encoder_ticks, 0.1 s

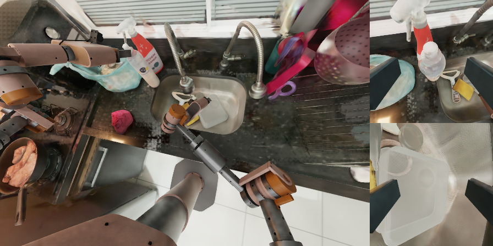R joints 142 -104 -149 -57 -4 89 9, 553 -59 109, 62 -26 -74, 50 -59 63, 78. L joints -141 -68 149 -119 -20 97 -57, 593 235 423, 70 -12 -71, -18 -98 0, 78. Camera 303 -149 752, 21 25 -95, 22 -96 -20
3669,860,347,1394,2004,3066,2145,78,444,1270,3745,692,1819,3149,1395,78

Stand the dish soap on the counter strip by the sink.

3668,858,346,1379,1999,3084,2146,78,443,1271,3744,690,1823,3148,1394,78
